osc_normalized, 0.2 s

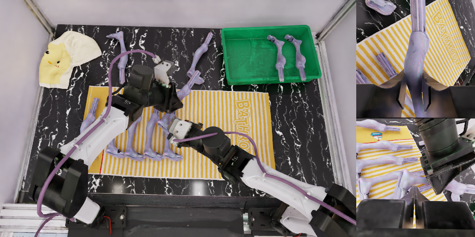R 287 52 164, 56 78 -27, 82 -46 35, 0. L 374 40 122, 39 -73 -57, -53 -68 50, 25. Camera 63 40 911, 31 0 -95, 1 -100 1

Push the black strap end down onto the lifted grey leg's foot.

[-0.013, 0.017, -0.004, 0.000, 0.000, 0.000, 1.00, 0.000, 0.000, 0.000, 0.000, 0.000, 0.000, 1.00]
